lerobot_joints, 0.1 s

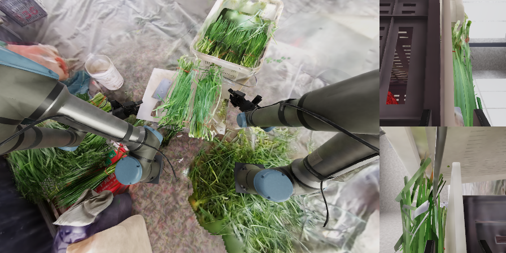R joints -77 -116 -138 -106 235 -90, 500 -168 261, 69 72 -1, -1 -1 -100, 41. L joints -18 -118 -128 -113 40 89, 383 373 271, 55 -84 1, 0 1 100, 42. Camera 64 13 931, 28 7 -96, 9 -100 -5
{"right_j1.pos": -77.1, "right_j2.pos": -115.5, "right_j3.pos": -137.8, "right_j4.pos": -106.2, "right_j5.pos": 235.4, "right_j6.pos": -89.7, "right_grip.pos": 46, "left_j1.pos": -18.3, "left_j2.pos": -118.2, "left_j3.pos": -128.0, "left_j4.pos": -113.4, "left_j5.pos": 39.8, "left_j6.pos": 89.4, "left_grip.pos": 48}

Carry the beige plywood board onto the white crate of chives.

{"right_j1.pos": -77.0, "right_j2.pos": -115.6, "right_j3.pos": -137.7, "right_j4.pos": -105.7, "right_j5.pos": 235.5, "right_j6.pos": -89.6, "right_grip.pos": 1, "left_j1.pos": -18.5, "left_j2.pos": -118.0, "left_j3.pos": -128.2, "left_j4.pos": -113.5, "left_j5.pos": 39.6, "left_j6.pos": 89.4, "left_grip.pos": 1}
